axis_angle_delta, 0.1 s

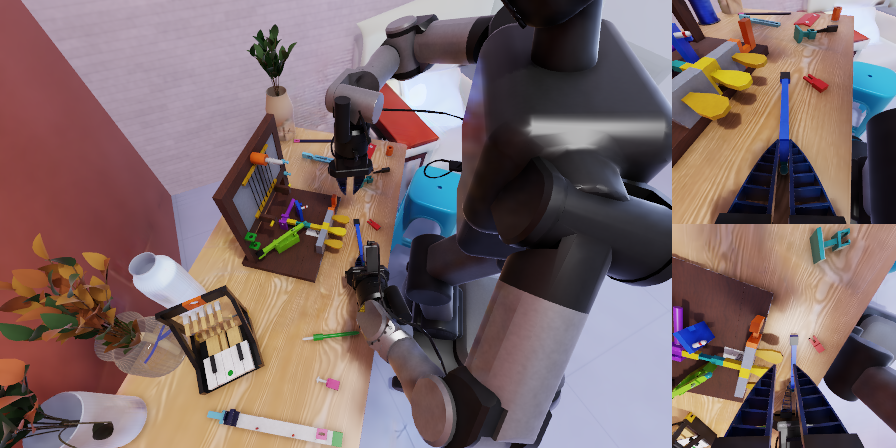R 309 -97 147, -1 3 -100, -95 -32 0, 21. L 234 52 14, 27 -81 -52, -95 -31 0, 12. Camera 220 458 796, 13 -55 -83, -97 -22 -1

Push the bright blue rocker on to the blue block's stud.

right position: 0.0 0.0 0.0; gripper: 2.1
left position: 0.1 0.0 1.2; rotation: 0.24 0.52 0.82 0.6; gripper: 0.0
